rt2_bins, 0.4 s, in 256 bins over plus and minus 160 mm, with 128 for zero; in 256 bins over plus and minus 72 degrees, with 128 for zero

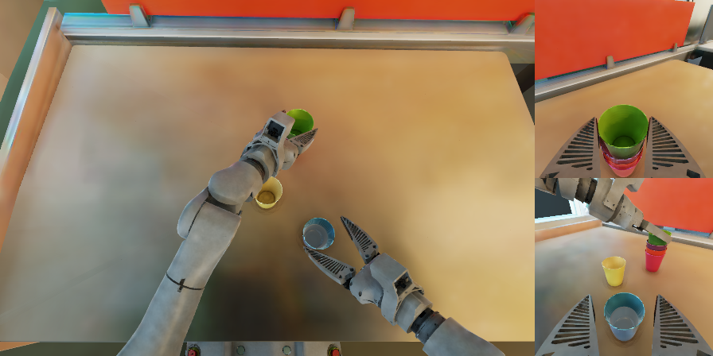R 469 -132 125, 68 53 -50, 61 -79 0, 103. L 748 -72 151, 74 -45 -50, -53 -85 -1, 84. Base. Camera 352 23 803, 36 -3 -93, 0 -100 3

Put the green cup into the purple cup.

0 128 128 128 128 128 128 35 128 128 124 128 128 128 106 128 128 128
